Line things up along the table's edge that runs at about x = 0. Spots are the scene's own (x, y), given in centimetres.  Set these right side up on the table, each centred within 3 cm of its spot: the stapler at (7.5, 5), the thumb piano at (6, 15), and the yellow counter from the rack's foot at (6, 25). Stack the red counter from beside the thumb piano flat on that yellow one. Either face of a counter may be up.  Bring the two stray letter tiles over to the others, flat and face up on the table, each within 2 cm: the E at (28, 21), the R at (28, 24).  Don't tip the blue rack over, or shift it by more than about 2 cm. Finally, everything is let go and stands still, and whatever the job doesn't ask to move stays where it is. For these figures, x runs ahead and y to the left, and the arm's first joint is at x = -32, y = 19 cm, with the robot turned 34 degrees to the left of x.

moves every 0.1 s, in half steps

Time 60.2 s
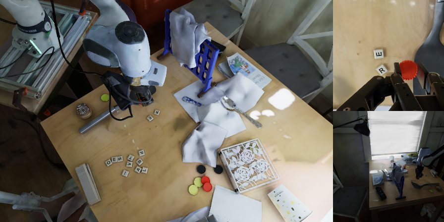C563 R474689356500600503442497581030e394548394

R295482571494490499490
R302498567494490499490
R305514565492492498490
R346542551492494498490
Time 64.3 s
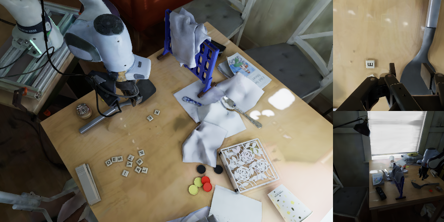C563 R470687353503600497433504574044e391545396

R621528443508496506500
R598524453506498505500
R562518471504498505500
R533510483504500506500
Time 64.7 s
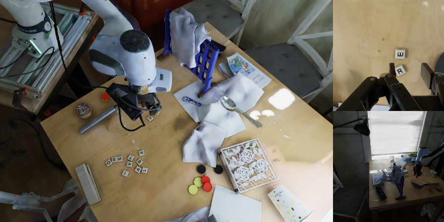C563 R484691346503600499432502573044e398554387

R513502493504500506500
R503496499502500505500
R499494502
R498494504
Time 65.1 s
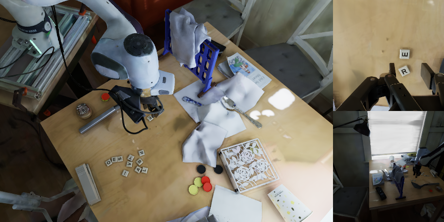C563 R485691345502600500432501574044e399555386

R498494504
R500496504
R500496504
hold
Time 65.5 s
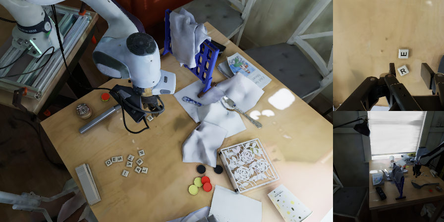C563 R485691345500600500432500573044e399555386

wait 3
R496522500
R493548496
R493568496500502500500
R494584495
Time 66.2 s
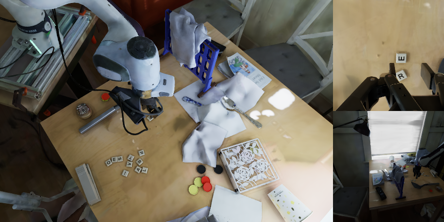C563 R483695346498600500433498574044e400557385

R503576495
R510562494
R515544492
R516530490498500495500
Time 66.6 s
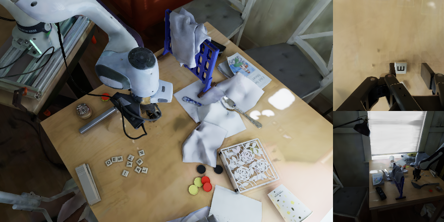C563 R482703346497600501433497574044e402561382

R516520490498500495500
R514516489498500495500
R513514491496500494500
R511514492496500494500
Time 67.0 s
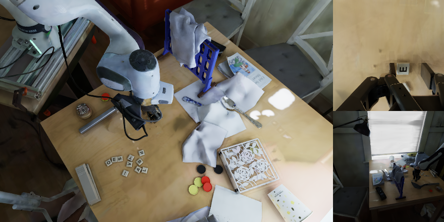C563 R483704346498600501433497574044e403562381

R510512494496500494500
R510512494
R510510494
R510510494
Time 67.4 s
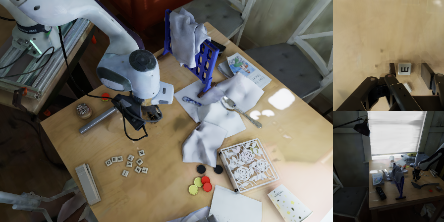C563 R483705345499600501433499574044e403563381

R506510496
R504508497
R503504499
hold
